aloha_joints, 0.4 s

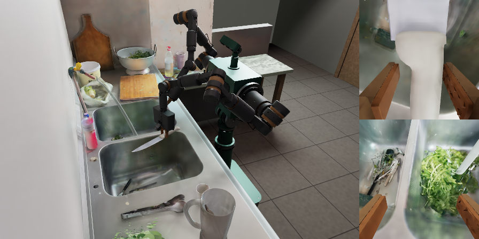R joints 50 97 129 115 67 -33 -51, 404 -83 446, 63 13 -77, 11 -99 -8, 55. L joints -43 98 42 -78 -143 70 -76, 467 125 379, 3 10 -99, 32 -94 -8, 33. Camera 787 1241 1271, -28 -77 -57, -94 34 0
[-0.752, 1.714, 0.732, -1.358, -2.502, 1.215, -1.320, 0.46, 0.867, 1.699, 2.254, 2.000, 1.166, -0.569, -0.894, 0.77]

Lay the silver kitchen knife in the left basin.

[-0.455, 1.792, 0.896, -1.297, -2.341, 0.926, -1.258, 0.00, 0.866, 1.693, 2.247, 2.009, 1.147, -0.563, -0.883, 0.78]
